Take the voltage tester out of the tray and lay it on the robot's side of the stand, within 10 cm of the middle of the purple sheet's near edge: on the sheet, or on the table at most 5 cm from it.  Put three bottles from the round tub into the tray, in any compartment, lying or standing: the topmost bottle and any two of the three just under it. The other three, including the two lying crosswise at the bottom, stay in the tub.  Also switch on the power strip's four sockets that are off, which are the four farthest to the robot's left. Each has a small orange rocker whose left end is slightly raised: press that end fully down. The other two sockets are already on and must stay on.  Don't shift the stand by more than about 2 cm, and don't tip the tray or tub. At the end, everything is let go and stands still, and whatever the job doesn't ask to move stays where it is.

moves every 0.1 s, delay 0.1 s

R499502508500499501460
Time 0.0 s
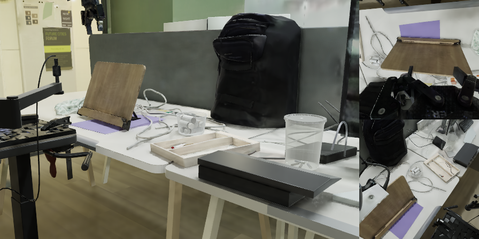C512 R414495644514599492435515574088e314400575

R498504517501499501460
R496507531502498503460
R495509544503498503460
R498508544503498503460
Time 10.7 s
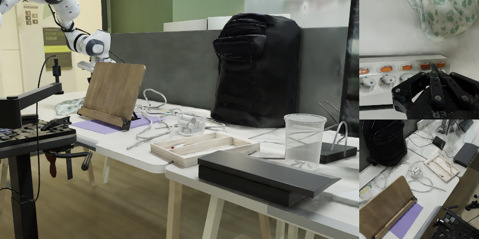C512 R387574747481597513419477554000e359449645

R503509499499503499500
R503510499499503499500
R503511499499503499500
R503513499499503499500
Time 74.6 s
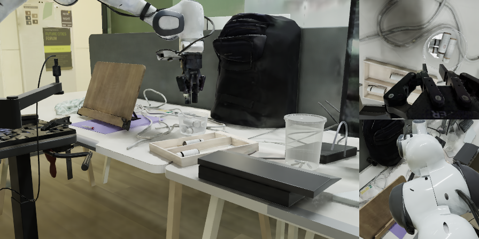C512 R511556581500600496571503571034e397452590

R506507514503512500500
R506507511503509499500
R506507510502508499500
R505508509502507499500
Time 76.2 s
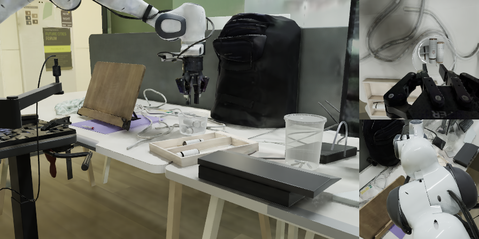C512 R512558588499600500583501556034e398455592

hold
R499498499
R499499499
hold
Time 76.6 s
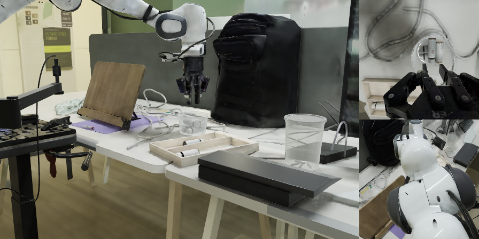C512 R513558588499600499583501556034e398456592

hold
hold
hold
hold
hold
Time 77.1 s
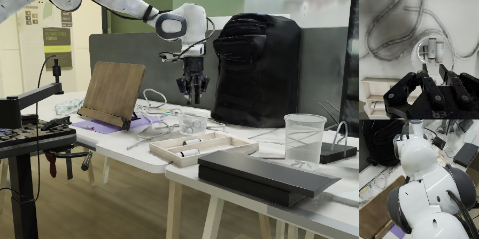C512 R513558588499600500583501556034e398457592

R499507502
R499515505500499500500
R500527508500498500500
R501537511500497499500
R504538512500497498500
R507535510500498497500
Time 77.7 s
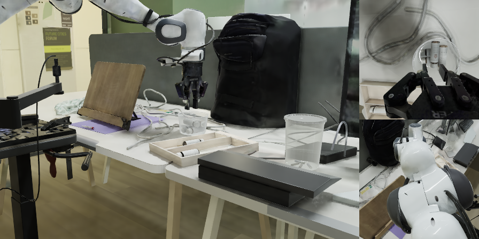C512 R510565589497600499581503558034e399459593

R509529508501498497500
R511524506501499497500
R512519505501499496500
R512516504501500496500
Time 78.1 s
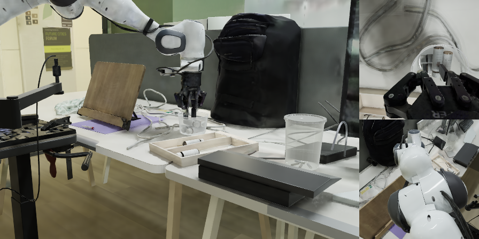C512 R510573590496600499580504559034e400463593

R509511502501500496500
R506507500501500496500
R502506497501500497500
R499506495501500497500
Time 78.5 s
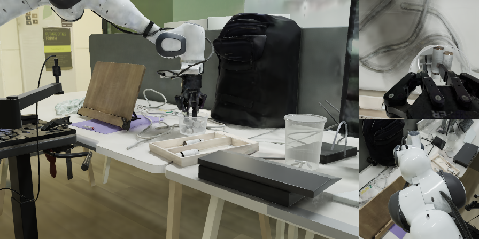C512 R511574590497600499580503560034e400465593

R496505493501502497500
R492505492501505497500
R489504492501506498500
R486503492501508499500
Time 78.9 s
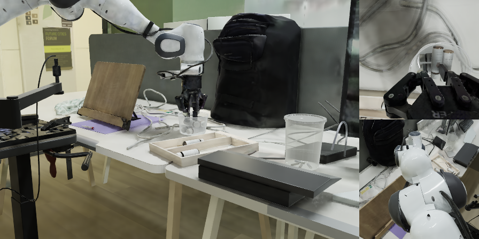C512 R511574589499600500581501558034e400464593

R487499494500509499500
R490495496500510499500
R494493501500510499500
R499491505499510498500
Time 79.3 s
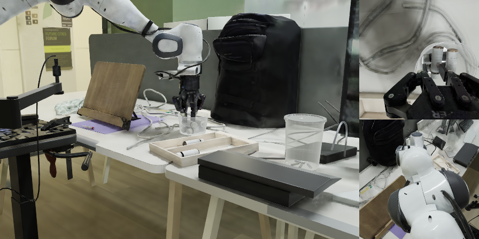C512 R509574588498600500584501554034e399461593

R502494507499508498500
R504498509499506498500
R504503507499505499500
R504506505499504499500
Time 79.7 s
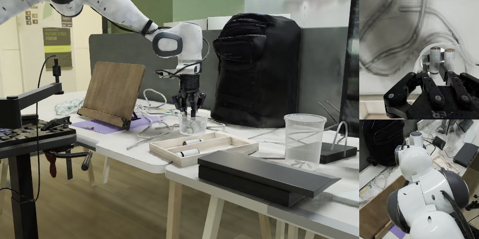C512 R509573589499600500586501550034e399461593

R505509503499504499500
R505509503499504499500
R505510503499503498500
R506511503499503498500
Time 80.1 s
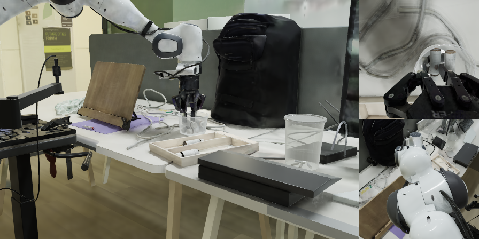C512 R508575589498600500587502550034e399462594

R506512503500503498500
R507510503500503498500
R508508503500503497500
R509506503500503497500
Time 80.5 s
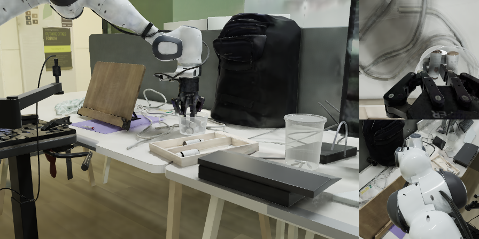C512 R508577590497600500587502550034e400463594

R509504503500503497500
R509503503500503497500
R509503502499503497500
R508503502500503497500
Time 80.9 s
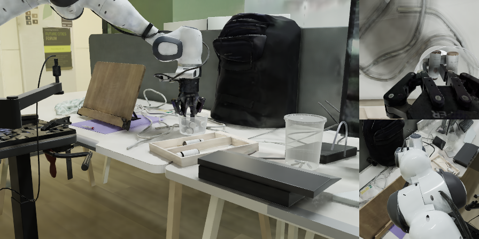C512 R509577590498600500587502549034e400463594

R505503502
R503502502
R501501501
hold
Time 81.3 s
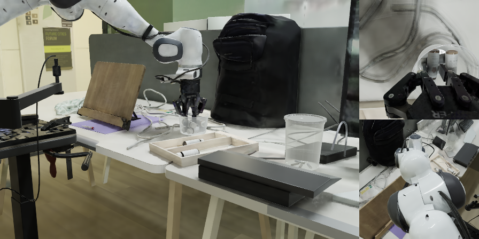C512 R510578590500600500588500547034e400464594

hold
hold
hold
R499499499500499501466
R499499499499499501466
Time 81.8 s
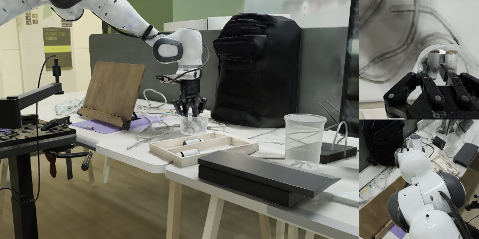C512 R510578590500600500588500547033e400464594

R499499499499499501468
R499500499499499501477
R499500499499500501477
R499500499499500501477
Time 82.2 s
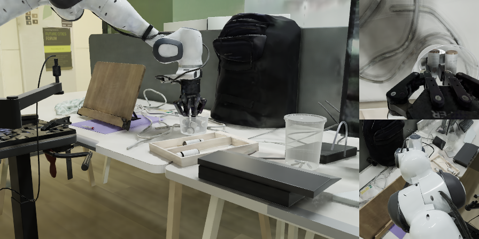C512 R510578590500600500588500548023e400465594

hold
R498500499
R498500499
R498500499
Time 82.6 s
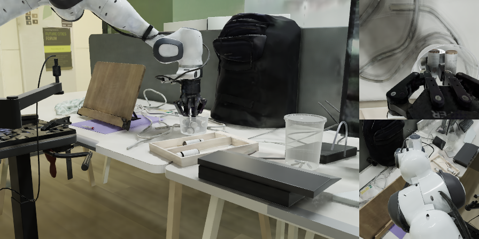C512 R510578590500600500588500548023e400465594

hold
hold
hold
hold
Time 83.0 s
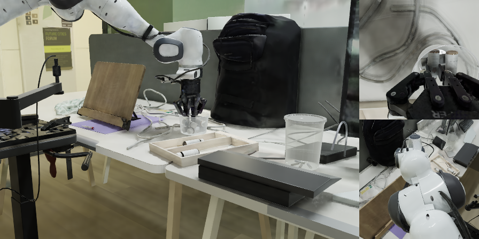C512 R510578590499600500588501547023e400464594

R499489500
R499479501
R499461501
R498446501
R496438500500494500490
R493438499501487500490
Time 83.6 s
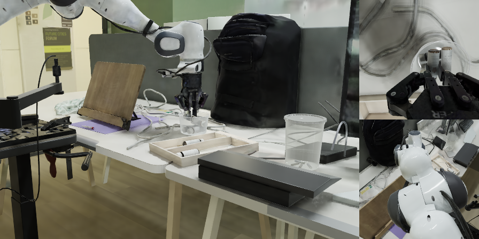C512 R512568590500600499588500548023e399461593

R488451491501480501490
R483466483501475501490
R479483471501472501490
R476493464502471502490
